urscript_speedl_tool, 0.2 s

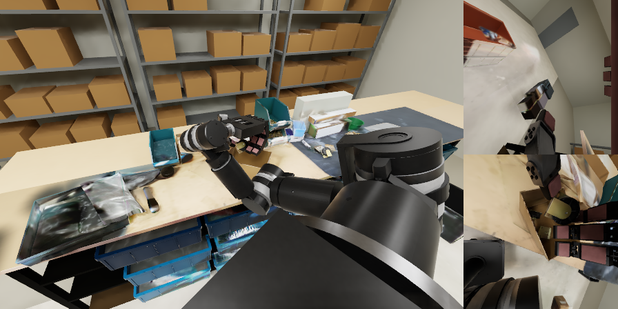R 42 467 665, -17 50 85, 92 39 -5, 33, tips -28 90 162, -13 145 171, -40 143 127, -37 162 102. L -593 594 -138, -65 34 68, 76 32 57, 122, tips -34 -91 164, 70 -223 214, 65 -250 189, 62 -267 155. Base. Head -44 38. Camera 655, 0 61 79, 100 -1 0

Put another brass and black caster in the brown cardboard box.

speedl(in_tool([-0.037, 0.025, 0.027, 0.01, 0.01, 0.01]), a=5) # right
rq_move(185) # right
set_thumb([0.000, 0.000, 0.000]) # right
set_index([0.000, 0.000, 0.000]) # right
set_middle([0.000, 0.000, 0.000]) # right
set_ring([0.000, 0.000, 0.000]) # right
speedl(in_tool([0.000, 0.000, 0.000, 0.00, 0.00, 0.00]), a=5) # left
rq_move(0) # left
set_thumb([0.000, 0.000, 0.000]) # left
set_index([0.000, 0.000, 0.000]) # left
set_middle([0.000, 0.000, 0.000]) # left
set_ring([0.000, 0.000, 0.000]) # left
set_base([0.000, 0.000, 0.00])
set_head([0.00, 0.00])
